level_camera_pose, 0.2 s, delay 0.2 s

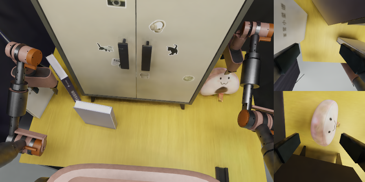R 430 887 577, 13 99 10, 9 9 -99, 78. L -397 849 418, -1 100 -1, 100 1 -5, 78. Camera 1103, 0 90 44, 100 0 0
R607722394513599510509509401078 L401712354499600499600501495078

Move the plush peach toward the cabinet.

R608730394515599506498506400078 L401712354499600499600501494078
